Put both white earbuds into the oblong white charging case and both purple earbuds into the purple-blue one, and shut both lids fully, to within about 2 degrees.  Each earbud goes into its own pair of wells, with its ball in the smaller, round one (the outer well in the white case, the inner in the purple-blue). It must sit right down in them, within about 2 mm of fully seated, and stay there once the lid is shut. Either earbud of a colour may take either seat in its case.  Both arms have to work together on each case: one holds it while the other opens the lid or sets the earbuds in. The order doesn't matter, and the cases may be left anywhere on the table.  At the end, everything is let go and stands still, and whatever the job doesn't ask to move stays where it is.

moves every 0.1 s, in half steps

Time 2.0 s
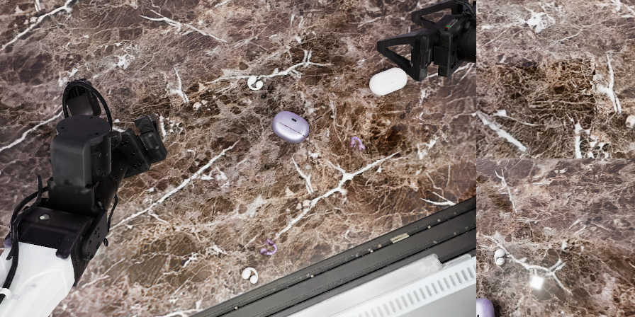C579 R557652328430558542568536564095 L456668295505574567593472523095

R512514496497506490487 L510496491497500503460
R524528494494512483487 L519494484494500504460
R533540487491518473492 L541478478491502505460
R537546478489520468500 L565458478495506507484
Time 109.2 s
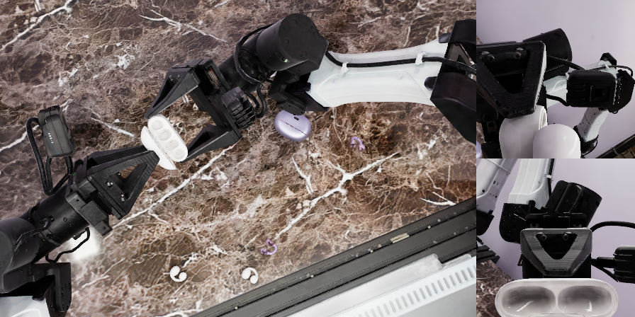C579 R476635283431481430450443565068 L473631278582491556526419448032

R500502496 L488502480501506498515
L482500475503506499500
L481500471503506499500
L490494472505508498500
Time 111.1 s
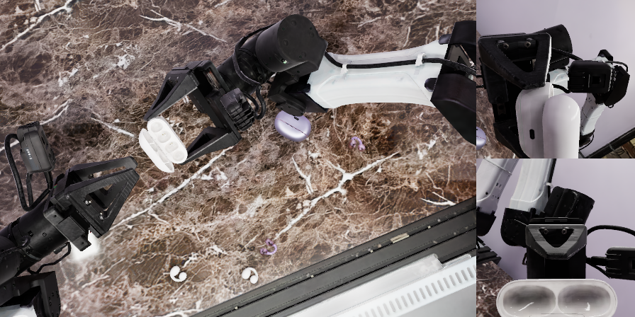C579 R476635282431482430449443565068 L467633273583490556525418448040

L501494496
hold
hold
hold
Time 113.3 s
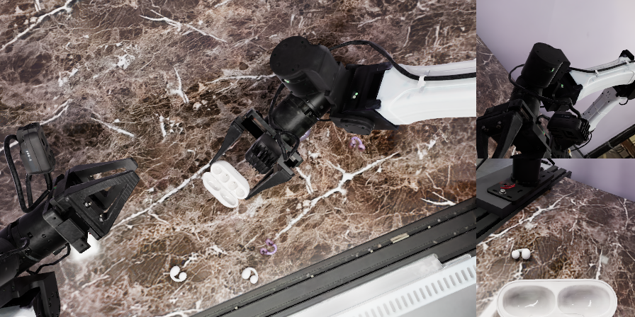C579 R495662273431528434428482567068 L467632273583490555524418448040

R500584472505484461500
R504602474504484458500
R513612473500486457500
R506600474500486461500
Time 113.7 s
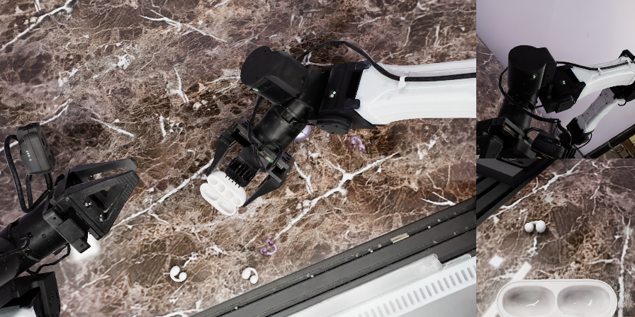C579 R494671271440543433424494564068 L467632273583490555524418448040

R503588475499486471500
R502574479499488480500
R498564484498488488500
R495558485497490492500
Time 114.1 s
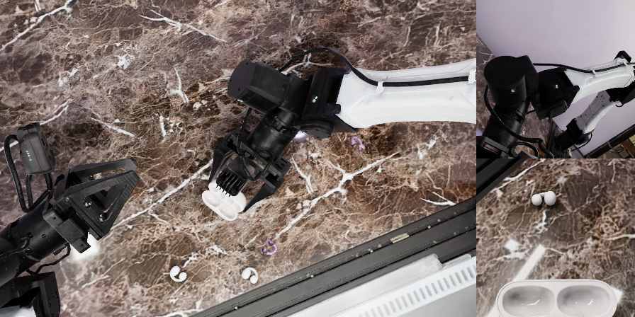C579 R494679270446550432422500563068 L467632273583490555524418448040

R493550484495490496500
R493544486496490500500
R491540486494490504500
R490536487496490505500
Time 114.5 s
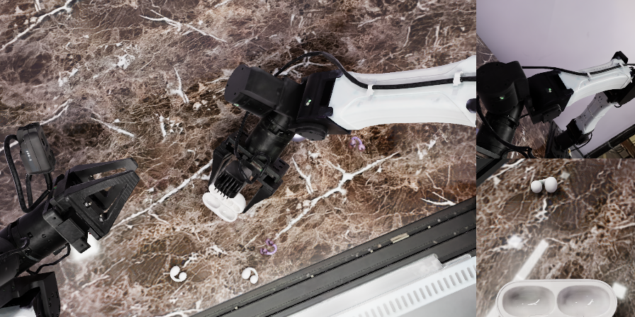C579 R494683269447551432422502562068 L467632273583490555524418448040

R490534487495492507500
R492530488493492506500
R492526488494492504500
R497528486493492501500
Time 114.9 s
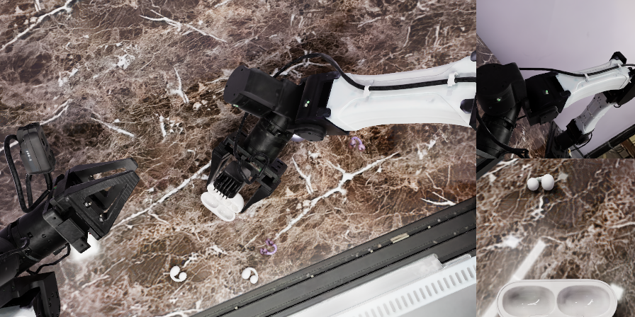C579 R494684270447551432422500562068 L467632273583490555524418448040

R498528484494492500500
R497526486493492501500
R497526486493492501500
R497526486493492501500
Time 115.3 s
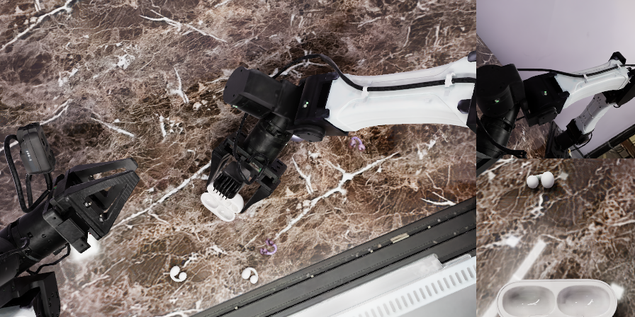C579 R494686270447551432422501562068 L467632273583490555524418448040

R499522487493492501500
R499508487494492504500
R499498491495494502500
R503498493
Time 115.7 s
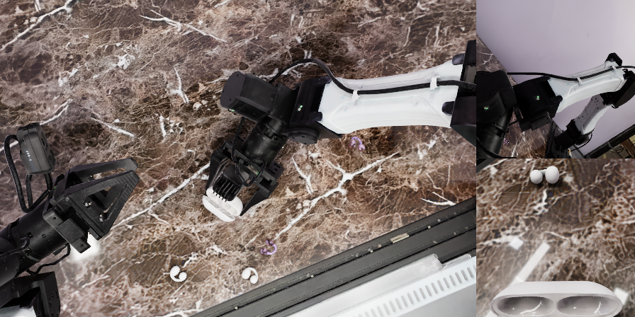C579 R493688268448549430420501560068 L467632273583490555524418448040

R502498494
R503498497
R504498500
hold
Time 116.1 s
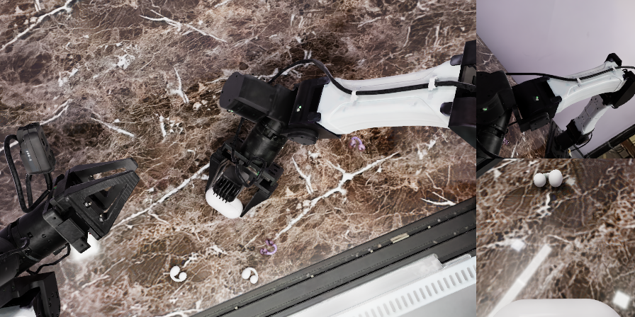C579 R493688268449549429419501559068 L467632273583490555524418448040

hold
hold
hold
hold
R502490501 L503506503495496502500
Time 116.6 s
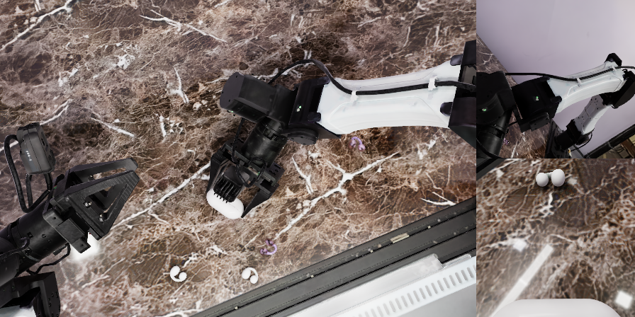C579 R493688267449549429419502559068 L467632273583490555524418448040

R505482498499500497500 L508512507490494504500
R504454506503500508500 L519510507491488512500
R503426514510502519500 L532508506493484519500
R511402526516506535500 L546508508493480527500
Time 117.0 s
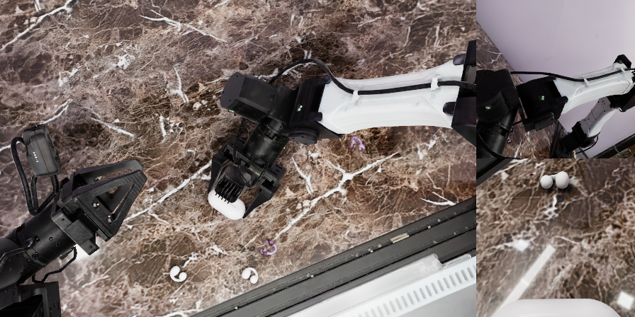C579 R494687267450548428419503558068 L469632273581494558528417451040

R523382535521510549500 L551510512491474533500
R526378543526512560500 L552510521491466539500
R524382553528514565500 L552508527490460546500
R523390556530514566500 L549508528490456548500
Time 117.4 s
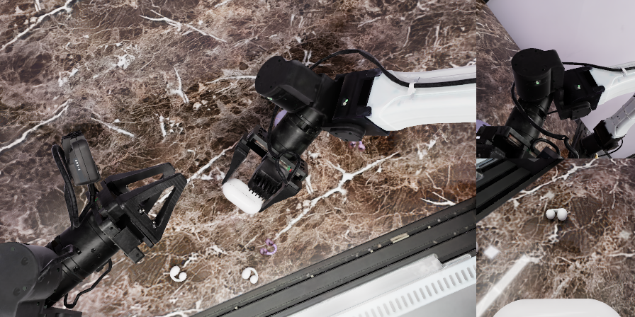C579 R501672270438541433422481560068 L482630271575508566546423457040

R526394553529514563500 L545508529491452550500
R529394551529514563500 L540506529493452551500
R533390548528514565500 L536500527494450552500
R535390546530514566500 L536492527497452551500
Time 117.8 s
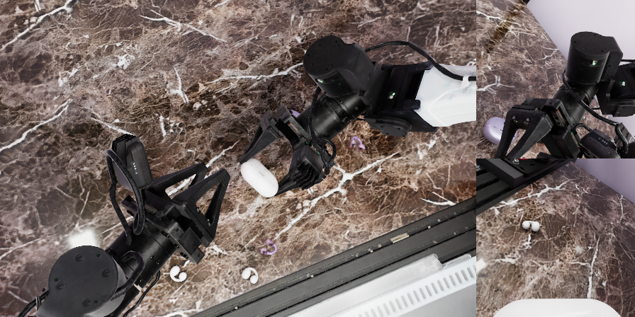C579 R507661275426532441433457560068 L493629272560525576568434468040

R539390543528512565500 L539492526497452551500
R539388543529512563500 L540494523495454550500
R541390542529512563500 L542492519496456548500
R544390541529514563500 L543488515496458548500
